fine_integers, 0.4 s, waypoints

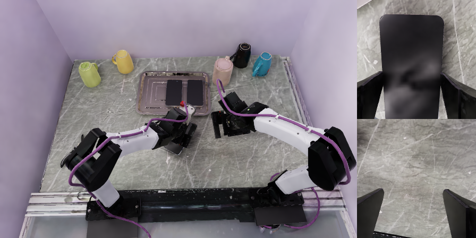R 247 -151 85, 40 10 -91, 13 -99 -6, 84. L 273 36 51, 53 -38 -76, -58 -82 1, 78. Camera -187 61 965, 51 -2 -86, -7 -100 -2
24711,-15104,8499,-29853,-1687,-6406,8409,27274,3567,5066,26295,-8330,9662,7785

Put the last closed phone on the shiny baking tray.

24711,-15103,8484,-29868,-1691,-6381,8528,42370,10232,7636,28104,-4368,10232,3638
